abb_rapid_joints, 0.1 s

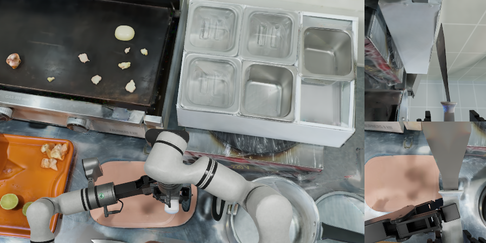R joints 126 84 -132 -50 -66 -108 250, 252 47 290, -1 0 -100, 12 -99 0, 37. L joints 4 -112 72 112 69 78 153, 298 67 286, 39 -92 0, 3 2 100, 63. Camera 2 -21 1329, 41 7 -91, 17 -99 0
T_ROB_R: MoveAbsJ [126.4,84.3,-131.8,-49.6,-66.4,-108.3,249.8], vmax, fine, tool0;
T_ROB_R: g_MoveTo 36.9;
T_ROB_L: MoveAbsJ [4.5,-111.6,71.6,112.1,69.1,77.7,153.1], vmax, fine, tool0;
T_ROB_L: g_MoveTo 62.7;

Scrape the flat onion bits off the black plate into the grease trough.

T_ROB_R: g_MoveTo 0.0;
T_ROB_L: MoveAbsJ [3.7,-111.9,72.1,112.4,70.0,77.3,153.4], vmax, fine, tool0;
T_ROB_L: g_MoveTo 62.8;
